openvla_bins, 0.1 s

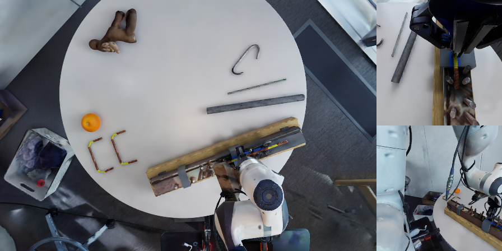R 188 118 971, 1 -13 99, 35 93 11, 8. Camera 1100, -1 13 -99

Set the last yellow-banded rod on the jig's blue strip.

128 128 128 128 128 128 7
